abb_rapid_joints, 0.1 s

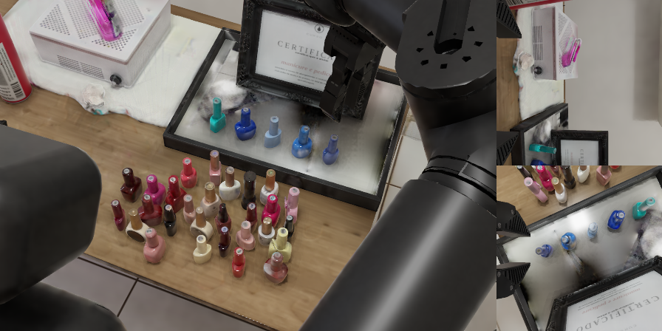R joints -109 -22 120 -68 -60 61 54, 577 -185 166, 0 0 -100, 91 -42 0, 34. L joints 46 12 10 -143 14 16 -4, 382 240 144, 96 -13 -25, -13 -99 0, 108. Camera -41 -225 871, 54 17 -83, 32 -95 2
T_ROB_R: MoveAbsJ [-109.5,-21.7,119.9,-68.0,-59.5,60.6,53.6], vmax, fine, tool0;
T_ROB_R: g_MoveTo 34.0;
T_ROB_L: MoveAbsJ [46.3,12.3,10.4,-143.2,13.9,16.0,-3.8], vmax, fine, tool0;
T_ROB_L: g_MoveTo 107.8;

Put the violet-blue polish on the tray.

T_ROB_R: MoveAbsJ [-109.9,-22.2,118.7,-68.5,-57.4,61.7,55.0], vmax, fine, tool0;
T_ROB_R: g_MoveTo 34.3;
